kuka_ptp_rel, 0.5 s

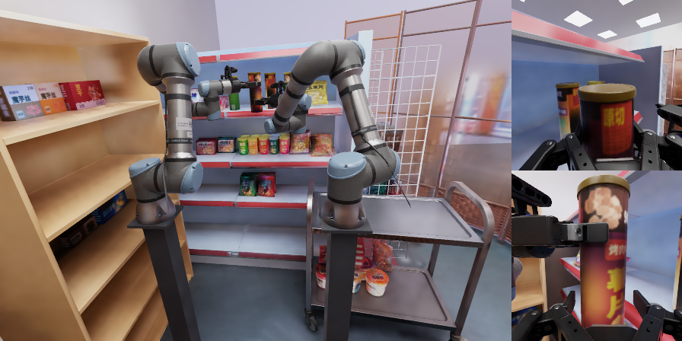R joints -58 -119 -107 45 114 0, 623 9 73, 55 83 0, 83 -55 0, 88. L joints -92 -109 -106 34 42 0, 631 10 161, 64 -77 -1, -77 -64 1, 68. Camera -821 -194 237, 92 15 -37, 14 -99 -7

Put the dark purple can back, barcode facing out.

R: PTP_REL {A1 3.67, A2 3.67, A3 -7.32, A4 3.68, A5 -27.27, A6 0.15}
L: PTP_REL {A1 -11.05, A2 2.16, A3 -2.98, A4 0.88, A5 39.31, A6 -0.14}
L: GRIP(43.1)
